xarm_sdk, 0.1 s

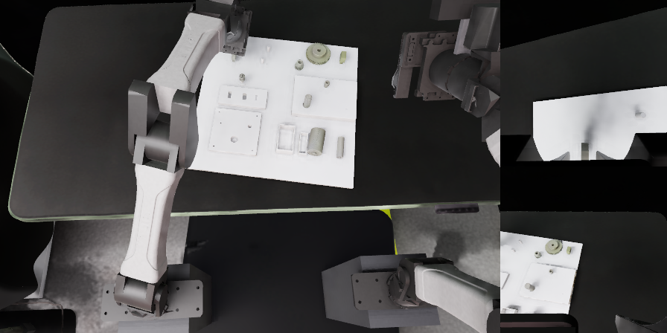R 342 -252 237, 75 0 -66, 1 -100 1, 74. L 570 77 42, 56 -14 -82, -27 -96 -2, 31. Camera -8 54 786, 35 -1 -94, -4 -100 0
right.set_servo_cartesian([341.6, -252.3, 236.8, 178.8, -48.7, 1.4])
right.set_gripper_position(850)
left.set_servo_cartesian([570.1, 76.6, 42.2, -178.5, -35.3, -16.7])
left.set_gripper_position(353)

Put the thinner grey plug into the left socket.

right.set_servo_cartesian([341.5, -252.3, 236.7, 178.7, -48.6, 1.4])
left.set_servo_cartesian([573.7, 74.6, 33.3, -179.0, -35.1, -17.7])
